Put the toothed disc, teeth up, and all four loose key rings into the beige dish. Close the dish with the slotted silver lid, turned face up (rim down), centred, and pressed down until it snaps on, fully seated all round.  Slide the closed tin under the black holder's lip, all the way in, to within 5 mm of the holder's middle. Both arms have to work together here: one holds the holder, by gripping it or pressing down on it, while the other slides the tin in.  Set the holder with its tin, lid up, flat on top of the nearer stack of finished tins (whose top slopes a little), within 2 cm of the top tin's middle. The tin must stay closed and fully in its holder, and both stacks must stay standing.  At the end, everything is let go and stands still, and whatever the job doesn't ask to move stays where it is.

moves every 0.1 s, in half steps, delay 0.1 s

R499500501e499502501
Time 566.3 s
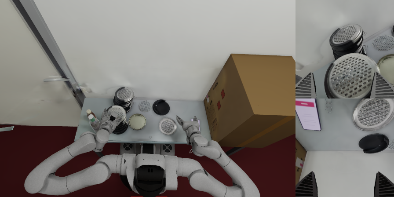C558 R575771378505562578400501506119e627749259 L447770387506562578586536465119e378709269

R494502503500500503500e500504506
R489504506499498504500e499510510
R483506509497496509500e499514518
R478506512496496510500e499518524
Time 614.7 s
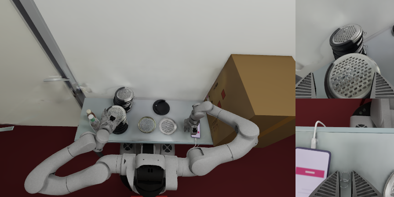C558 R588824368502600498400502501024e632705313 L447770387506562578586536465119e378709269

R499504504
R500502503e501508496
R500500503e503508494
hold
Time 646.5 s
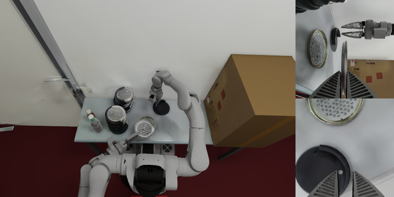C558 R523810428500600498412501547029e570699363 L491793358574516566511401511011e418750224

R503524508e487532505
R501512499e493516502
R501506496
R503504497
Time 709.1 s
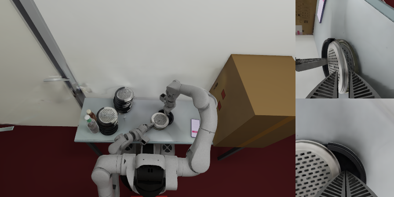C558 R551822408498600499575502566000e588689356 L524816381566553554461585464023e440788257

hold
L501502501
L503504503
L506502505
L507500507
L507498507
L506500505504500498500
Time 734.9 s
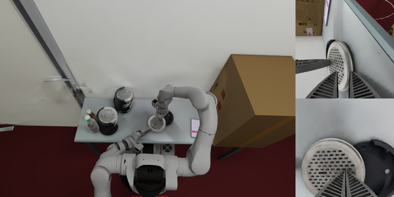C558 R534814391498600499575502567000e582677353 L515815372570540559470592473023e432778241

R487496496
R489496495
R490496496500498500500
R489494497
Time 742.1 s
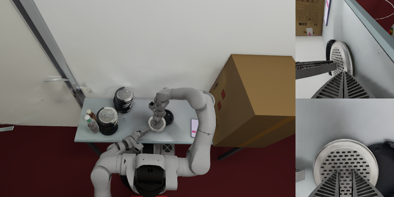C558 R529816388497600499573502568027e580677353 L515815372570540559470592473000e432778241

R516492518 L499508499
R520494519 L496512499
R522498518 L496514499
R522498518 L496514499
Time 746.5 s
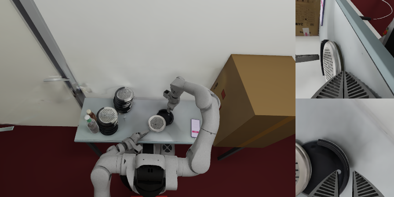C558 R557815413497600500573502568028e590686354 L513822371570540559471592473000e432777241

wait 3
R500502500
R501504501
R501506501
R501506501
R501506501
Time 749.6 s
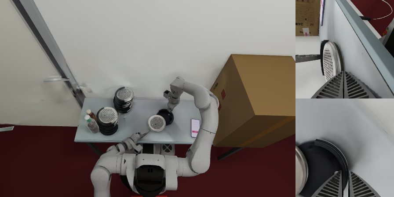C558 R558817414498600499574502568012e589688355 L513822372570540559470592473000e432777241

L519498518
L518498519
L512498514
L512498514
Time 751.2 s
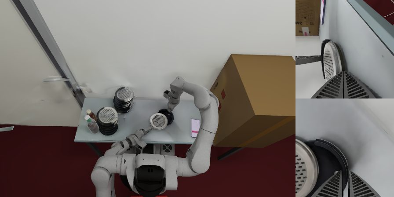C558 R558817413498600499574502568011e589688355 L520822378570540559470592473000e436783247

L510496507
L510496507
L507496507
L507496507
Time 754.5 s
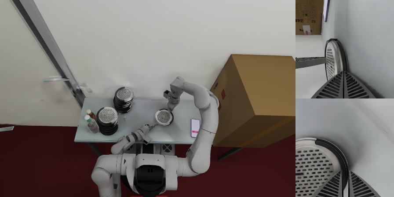C558 R558817413498600499574502568011e589688355 L530820387571540559471592473000e442789257

L503506506e493504510
L503506506e492504512
L502506504
L503504503
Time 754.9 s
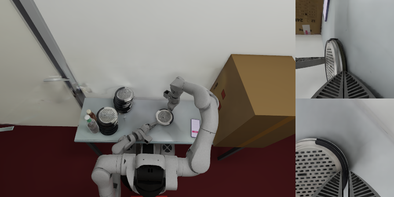C558 R558817413498600499574502568011e589688355 L531820389570540559471592473000e441789258

L504504504
L504506504
L504506504
L504506504
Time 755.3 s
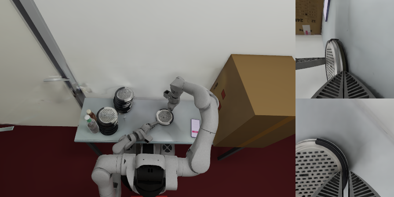C558 R558817414498600499573502568011e589688355 L533820389571540559471592473000e441790259

L504506504
R496500496 L504506504
R494502495 L502506504
R493502493 L499506501
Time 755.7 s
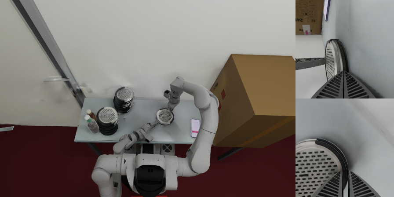C558 R559817414499600500573501568011e589688355 L533820390571540559471592473000e442790260

R493500493 L500506500
R493500493 L500506500
R491502492 L499506499
R491502492 L499506499
R491502492 L499506499
R491502492 L500506500
R491500492 L500506500
R491500492 L499506499
R491502492 L499506499
R491502492 L499506499
R491502492 L499506499
R491500492 L500506500
R491500492 L493504493
R491502492 L487502488
R493502493 L483502486
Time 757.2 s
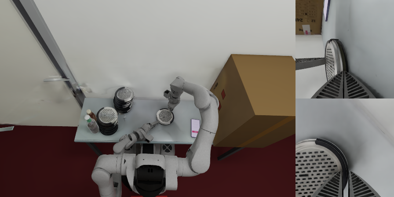C558 R559817414499600500573501568011e589688355 L533820389571540559471592473000e442790260

R497500497 L481502488
L484494488
L486482489
L483478489
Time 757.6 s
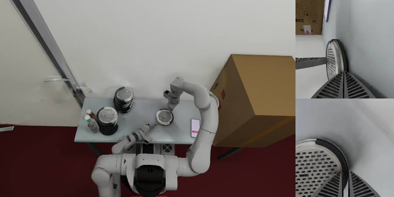C558 R558817413498600499573502568011e589688355 L531819387571540559471592473000e441789257

L483478489
L486480489
L490490493
L491500497
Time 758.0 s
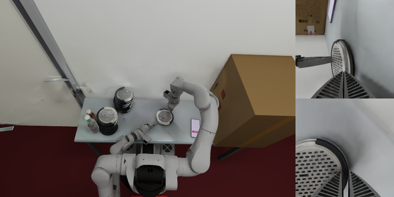C558 R558817413498600499573502568011e589688355 L529814386571540559471592473000e440788256

L493506499
L493506499
L494504497
L494504497
L496504499
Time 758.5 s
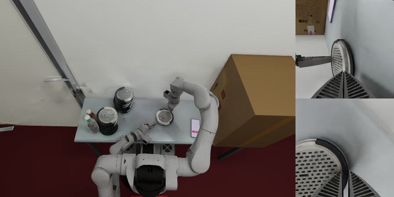C558 R558817413498600499573502568011e589688355 L529814386570540559471592473000e440788256

L497502500
hold
L497500497499500499500e500500500
L491500492494496492500e500494489
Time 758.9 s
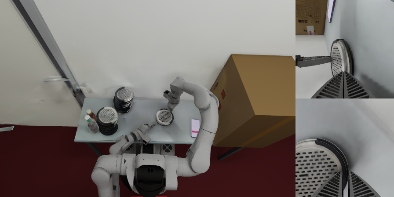C558 R558817413498600499573502568011e589688355 L528814385570540559471592473000e440788255

L484500485487492482500e503488473
L470498480481486474500e506480459
L457500476478482468500e508470445
L441502472474476464500e509460435
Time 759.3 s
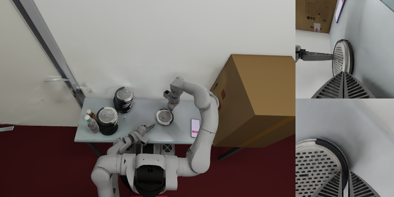C558 R558817413498600499573502568011e589688355 L524812382572535559485592463000e440784249

L423502471472470460500e512452429
L402506470469466457500e513442425
L383510467469462457500e513436425
L367514463468458458500e516428425
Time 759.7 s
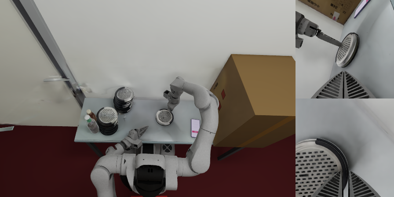C558 R558817413498600499573502568011e589688355 L507810377568526568521583448000e442775236

L353518457471454461500e518422429
L342520452474452464500e518418434
L334522445475452468500e517418442
L337520440477456472500e517420450
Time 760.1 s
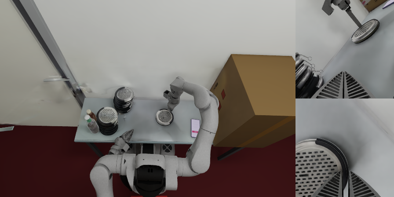C558 R558817413498600499573502568011e589688355 L477810370551523583558563448000e445760222

L347518438480458478500e516426460
L365516439482462481500e515432467
L385514444485468486500e513444474
L412512456490476490500e511458483
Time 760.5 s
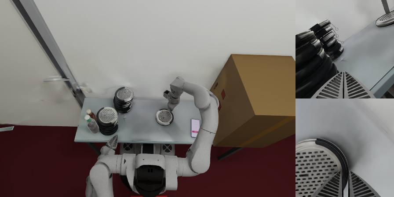C558 R558817413498600499573502568011e589688355 L448811360531526591579547460000e448747215

L445508470494484495500e507474490
L476508485496492499500e504488496
L491506495
L493504499
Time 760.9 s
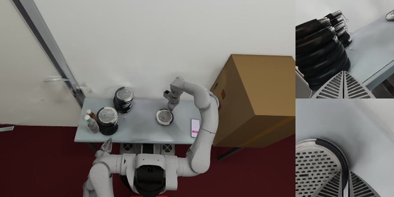C558 R558817413498600499573502568011e589688355 L439812355524528593583543466000e449741213

L494504500
L494504500
L496504499
hold
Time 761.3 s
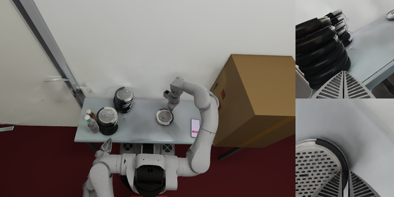C558 R558817413498600499573502568011e589688355 L438812355523529593584543466000e449741213

L490500502500498497500e493500499
L468496502500492492500e484496499
L441492505500484486500e477492498
L418492502497478480500e470486497
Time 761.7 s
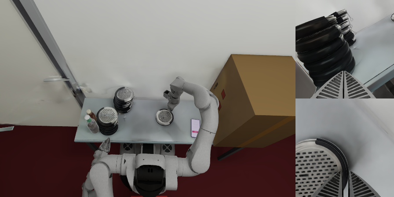C558 R558817413498600499573502568011e589688355 L433811356520527594587540470000e447741212

L402494501495474476500e465482497
L398498500494472472500e459480497
L404504497493472469500e456480500
L414512495493476469500e458480501
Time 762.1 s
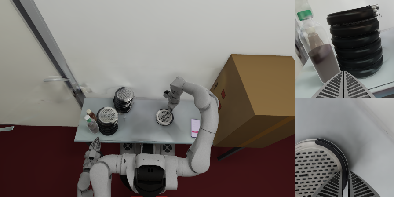C558 R558817413498600499573502568011e589688355 L412809356506527596597522487000e441737212

L426516494492480471500e459482503
L443520493492482473500e466484501
L462518494492486479500e473486502
L479512496495494487500e484490502
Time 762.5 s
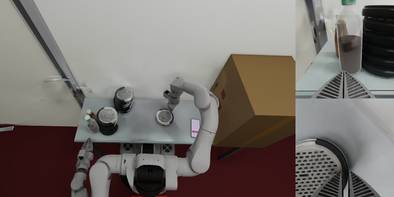C558 R558817413498600499573502568011e589688355 L397812355498531595600502502000e434734212

L493504499e493496502
hold
hold
hold
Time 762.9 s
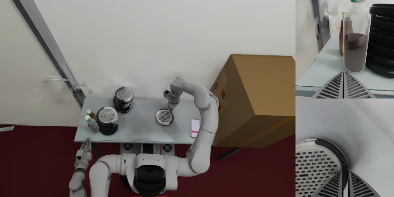C558 R558817413498600499573502568011e589688355 L396813355498533594600498503000e432734212

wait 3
L500506506500500500540
L502508513500500500540
L502510516500500500540e516528504
L502512516499500501540e518530504
L501510523500498500540
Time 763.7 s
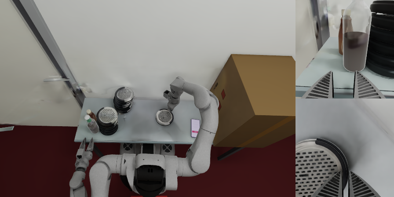C558 R558817413498600499573502568011e589688355 L396815357498533594600498503052e432737213

L502508527501500501540
L504510531501500501540
L505510521500500500531
L506512520499500499515
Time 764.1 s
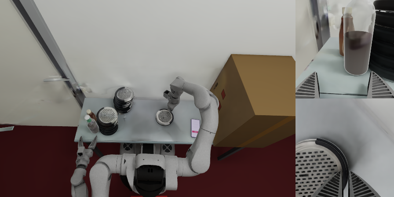C558 R558817413498600499573502568011e589688355 L395816362497533594600498504110e432742215

L505514524e502528510
L508514529e500534514
L506506522
L505504521
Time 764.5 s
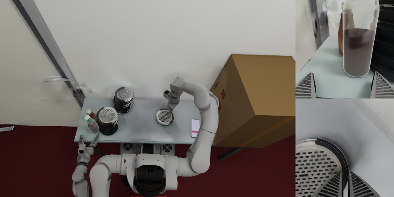C558 R558817413498600499573502568011e589688355 L395818366497533594600498504119e432746217

L503506523
L505506527
L505506524
L505506521
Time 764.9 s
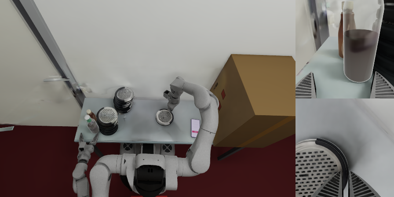C558 R558817413498600499573502568011e589688355 L395819370497533594600498504119e430749218

L505504518
L506504511
L510504507
L514502502
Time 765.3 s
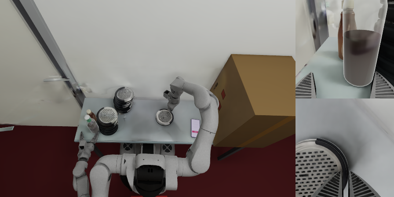C558 R558817413498600499573502568011e589688355 L395819372497533594600498504119e429751220

L517502502
L518502501
L518502501
L520502502
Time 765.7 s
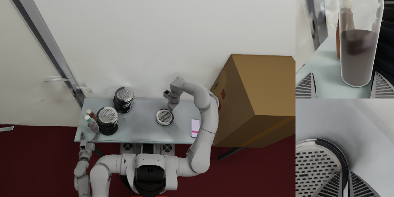C558 R558817413498600499573502568011e589688355 L396819373496533594600498504119e429751219

L518502501
L518502501
L518502501
L518502501
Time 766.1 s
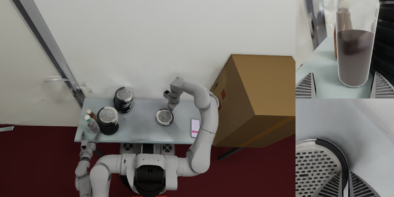C558 R558817413498600499573502568011e589688355 L398819373496533594600498504119e430751219

L517502500
L517502500
L516502501
L516502501
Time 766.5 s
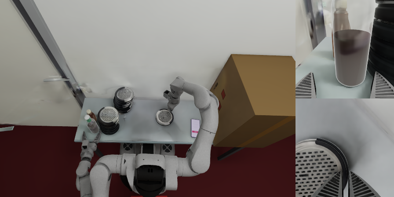C558 R558817413498600499573502568011e589688355 L399819373496533594600498504119e431750219

L516502501
L517502500
L517502500
L518502501
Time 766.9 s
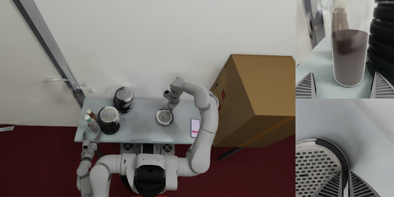C558 R558817413498600499573502568011e589688355 L400819373496533594600498504119e431750219

L517502502
L516502501
L513500501
L511500500
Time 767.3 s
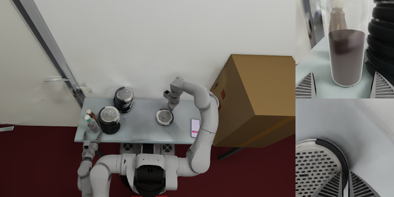C558 R558817413498600499573502568011e589688355 L401819373496533594600498504119e432750219

L511502500
L510502501
L510502501
L507500501
L507500501
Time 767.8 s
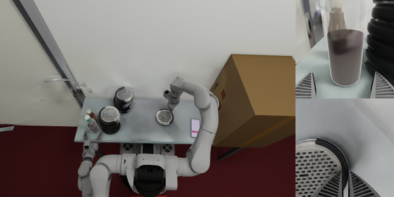C558 R558817413498600499573502568011e589688355 L402819373497533594600498504119e432750219

L506502500
L504502501
L503500500
hold
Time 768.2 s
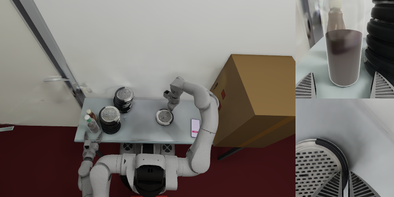C558 R558817413498600499573502568011e589688355 L403819373497533594600498504119e432751219

hold
L490500505
L479500508
L478500518
L479498525
L480496527
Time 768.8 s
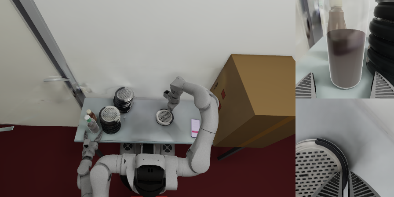C558 R558817413498600499573502568011e589688355 L402820375498534594600498503119e430752220

L481496529
L485498530
L487496523
L492496512
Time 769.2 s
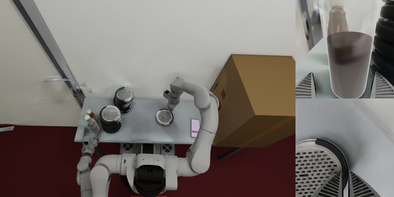C558 R558817413498600499573502568011e589688355 L400820380498534594600498503119e427755223

L497496503
L506496500
L514498500
L520500499
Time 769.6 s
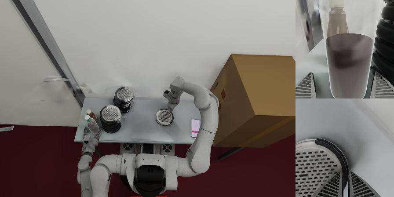C558 R558817413498600499573502568011e589688355 L401819382497533594600498504119e427756223

L520500499
L511500500
L510500498
L513498498
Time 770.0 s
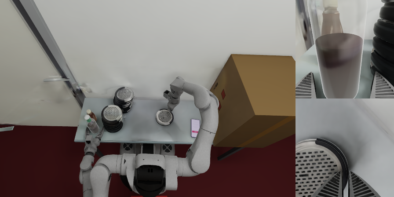C558 R558817413498600499573502568011e589688355 L404819382497533594600498504119e429756223

L514500500
L511500500
L511498500
L511498500
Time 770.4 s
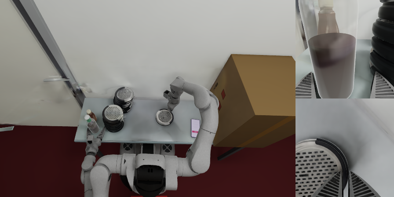C558 R558817413498600499573502568011e589688355 L407820381497533594600498504119e430756222

L511500500
L506500500
L506500500500500500494
L507498498500500500494
